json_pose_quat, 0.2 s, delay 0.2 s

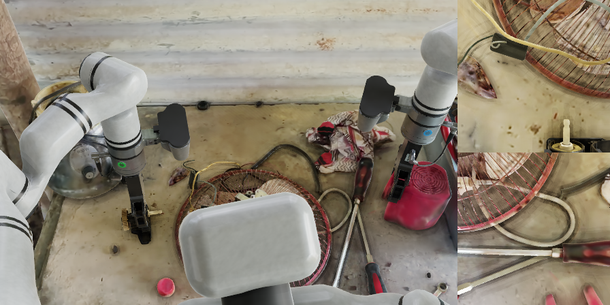R 356 -336 82, 0 0 -100, 89 -46 0, 60. L 399 144 35, 1 1 -100, -100 -2 -1, 44. Camera -149 60 812, 65 -10 -75, -15 -99 0
{"right": {"position": [0.356, -0.336, 0.082], "rotation": [0.001, -0.856, -0.518, 0.000], "gripper": 0.060}, "left": {"position": [0.399, 0.144, 0.035], "rotation": [0.004, -0.713, 0.701, 0.000], "gripper": 0.044}}

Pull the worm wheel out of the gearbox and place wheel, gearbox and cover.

{"right": {"position": [0.354, -0.325, 0.152], "rotation": [0.002, -0.855, -0.519, 0.001], "gripper": 0.019}, "left": {"position": [0.392, 0.144, 0.087], "rotation": [-0.031, -0.745, 0.662, -0.082], "gripper": 0.000}}
